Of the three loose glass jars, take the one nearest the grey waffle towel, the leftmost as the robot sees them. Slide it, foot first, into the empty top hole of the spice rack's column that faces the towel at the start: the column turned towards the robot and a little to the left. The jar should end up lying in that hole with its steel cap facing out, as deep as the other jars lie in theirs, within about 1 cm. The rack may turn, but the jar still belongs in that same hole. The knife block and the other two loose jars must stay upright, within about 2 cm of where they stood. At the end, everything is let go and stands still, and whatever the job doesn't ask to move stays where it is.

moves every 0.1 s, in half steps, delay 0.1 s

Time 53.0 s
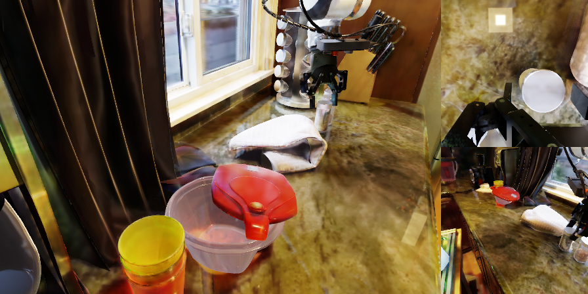C528 R578577447506595470402501481069e618467364

R502502490
R502502490
R502500492
R501496494
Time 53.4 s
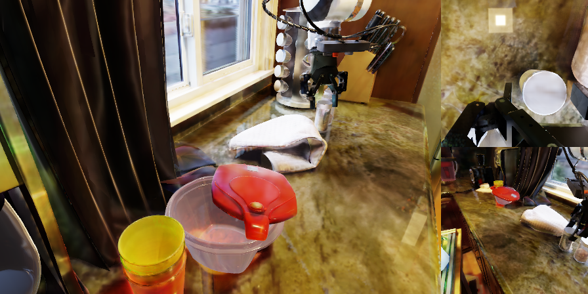C528 R578578447506595470402501481069e618467364

R500494496
R500494496
R502494496
hold
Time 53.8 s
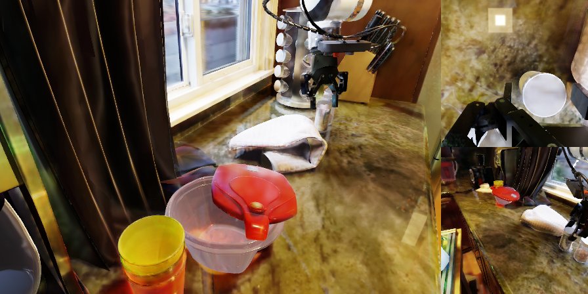C528 R578578446506595470402500480069e618467364

hold
hold
hold
hold
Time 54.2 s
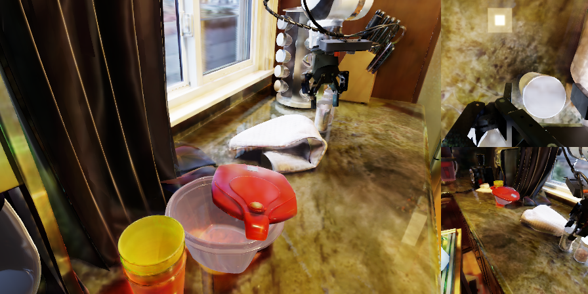C528 R579577446506595470402500480069e619466363

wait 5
R499502502501500498460
R499502502501500498460
R499502502501500498460
R499502502501500498460
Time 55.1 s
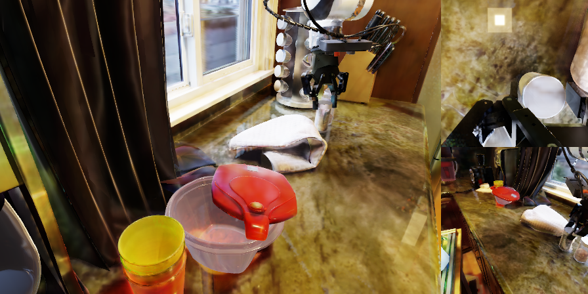C528 R579577446506595470402500480048e619466363

R501502503501500498460
R501502503501500498460
R501502503501500498460
R501502503501500498460
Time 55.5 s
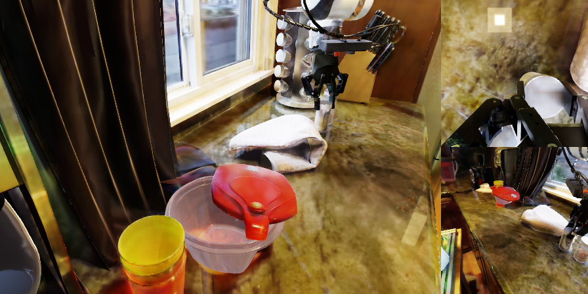C528 R578577446506595470402500480044e619466363

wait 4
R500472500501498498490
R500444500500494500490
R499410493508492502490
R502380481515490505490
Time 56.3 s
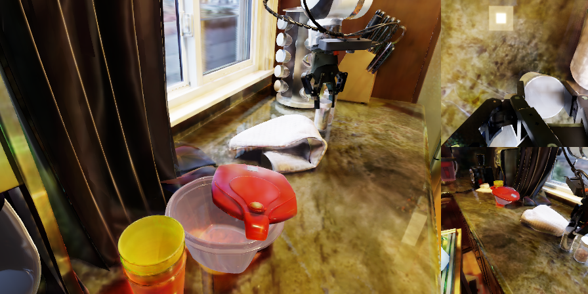C528 R578575448507596473402501478044e620465361

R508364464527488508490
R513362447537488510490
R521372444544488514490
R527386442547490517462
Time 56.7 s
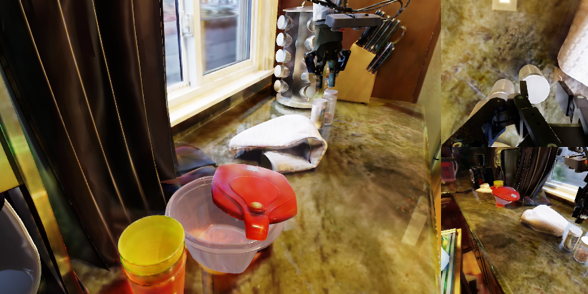C528 R577556448504599491404501471029e627458350

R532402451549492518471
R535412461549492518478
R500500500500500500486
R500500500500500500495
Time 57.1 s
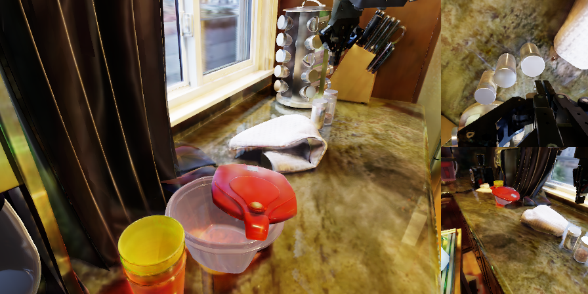C528 R580542445497599513406501467000e637451335

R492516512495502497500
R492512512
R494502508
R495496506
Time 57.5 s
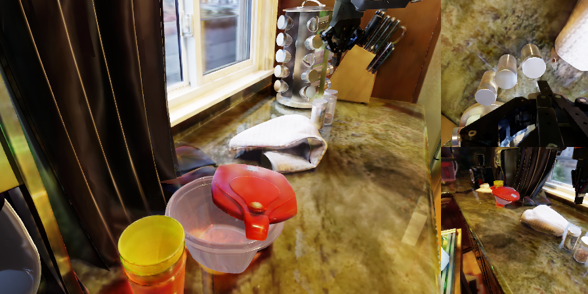C528 R580545446498599512406502467000e637451335

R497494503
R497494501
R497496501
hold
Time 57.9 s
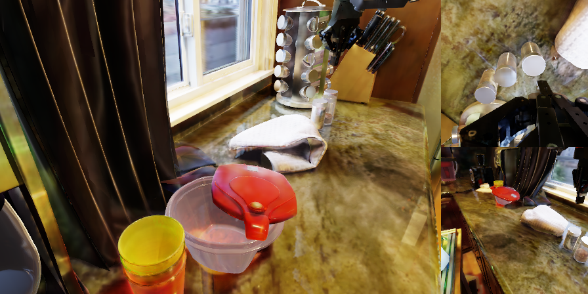C528 R579544446498599512406502467000e637451335

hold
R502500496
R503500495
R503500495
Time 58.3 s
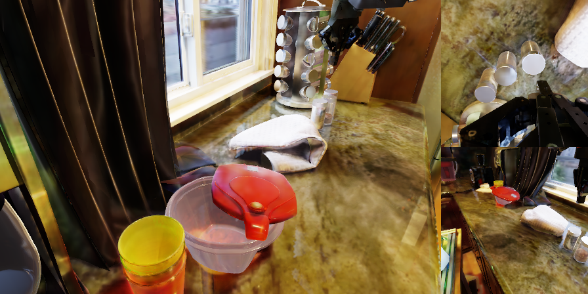C528 R579544447498599512405502468000e636451335

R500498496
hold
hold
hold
